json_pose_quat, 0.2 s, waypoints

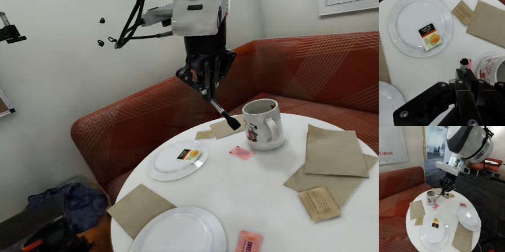R 602 -11 195, 3 37 -93, 100 -2 3, 9. Camera 366 -423 367, 34 83 -44, 82 -49 -29
{"arm": {"position": [0.602, -0.011, 0.195], "rotation": [0.122, -0.700, -0.689, -0.143], "gripper": 0.009}}

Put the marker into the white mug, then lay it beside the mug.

{"arm": {"position": [0.574, -0.018, 0.165], "rotation": [0.062, -0.709, -0.698, -0.078], "gripper": 0.000}}
